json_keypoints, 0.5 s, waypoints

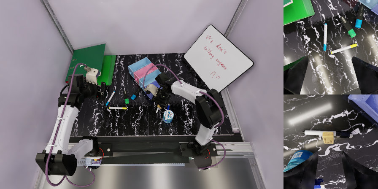R 281 -111 59, 10 31 -94, 95 -33 -1, 44. L 276 260 222, 72 -28 -63, -34 -94 3, 84. Camera -193 -18 955, 52 4 -85, 0 -100 -4
{"right": {"points": [269.1, -148.4, 172.1, 250.1, -100.2, 59.2, 310.9, -121.2, 58.4]}, "left": {"points": [189.5, 294.0, 297.4, 258.3, 211.2, 223.0, 294.2, 308.8, 220.4]}}

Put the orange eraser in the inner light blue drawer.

{"right": {"points": [269.6, -135.5, 119.8, 247.1, -94.7, 4.7, 308.1, -115.0, 3.5]}, "left": {"points": [189.5, 293.9, 297.4, 258.3, 211.2, 223.1, 294.2, 308.8, 220.4]}}
